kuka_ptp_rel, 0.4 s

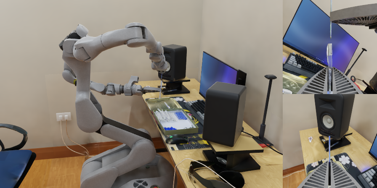R joints 35 -39 -127 -117 102 -11 2, 509 154 269, 28 77 -58, 94 -34 0, 1. L joints 121 31 19 -124 -47 -18 4, 480 100 157, 95 -31 4, -28 -77 57, 7. Camera 108 -1759 819, 13 93 -34, 99 -13 0

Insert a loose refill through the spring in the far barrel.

R: PTP_REL {A1 -0.01, A2 0.30, A3 -0.42, A4 0.49, A5 -0.07, A6 -0.58, A7 0.42}
R: GRIP(0.0)
L: GRIP(1.1)
